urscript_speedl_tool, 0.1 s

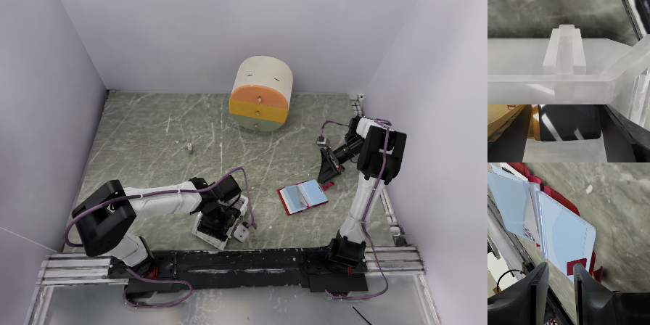R 324 901 474, -74 61 -29, 57 79 22, 23. L -50 908 292, 29 94 -16, -47 0 -88, 54. Camera 938, 4 86 51, 100 -4 0

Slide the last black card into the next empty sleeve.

speedl(in_tool([0.000, 0.000, 0.000, 0.00, 0.00, 0.00]), a=5) # right
rq_move(189) # right
speedl(in_tool([-0.002, -0.019, -0.009, 0.07, 0.03, -0.01]), a=5) # left
rq_move(152) # left
